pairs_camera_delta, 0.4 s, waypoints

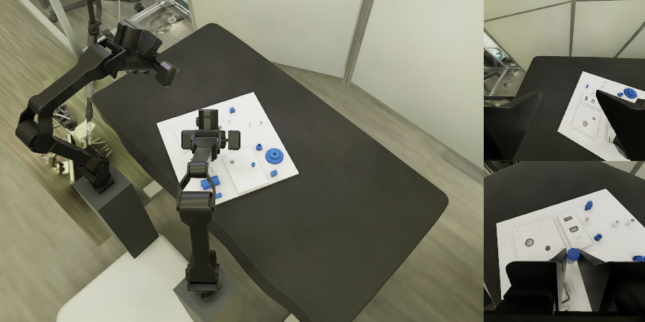R -98 -79 1334, 0 -18 98, 100 1 0, 12. L -229 -299 1204, 53 -18 83, 73 59 -34, 86. Camera 1178, 0 -51 -86

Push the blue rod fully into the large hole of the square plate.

R: position x=-85 y=-34 z=+29 rotation rx=-5.5 ry=-4.4 rz=-8.1 grip=-12 | L: position x=+0 y=+0 z=+0
